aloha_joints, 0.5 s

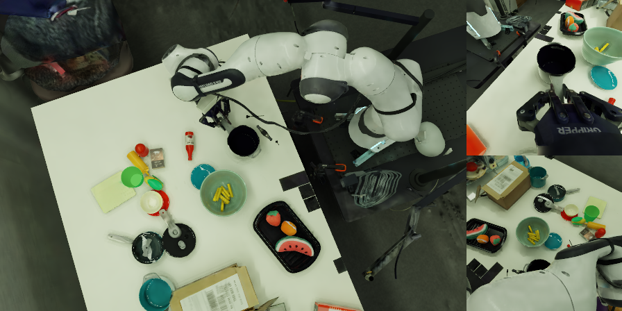R joints -26 43 -5 -87 25 89 22, 512 -176 76, -33 63 -70, 89 46 1, 26. Camera 621 225 1452, -7 -20 -98, -95 33 0
[-0.454, 0.745, -0.089, -1.512, 0.442, 1.556, 0.390, 0.30]

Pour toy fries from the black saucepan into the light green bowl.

[-0.457, 0.756, -0.089, -1.500, 0.445, 1.559, 0.397, 0.00]
